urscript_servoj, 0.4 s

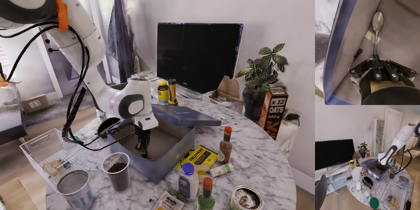R joints 9 39 -6 -118 3 152 68, 543 24 21, -11 -4 -99, 91 41 -12, 7. Camera 160 -420 578, 66 59 -47, 64 -77 -7
servoj([0.1635, 0.6872, -0.1016, -2.0595, 0.0483, 2.6518, 1.1807])
rq_move(236)

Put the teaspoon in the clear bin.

servoj([0.1845, 0.4848, -0.1264, -2.0627, 0.0169, 2.4839, 1.2049])
rq_move(255)
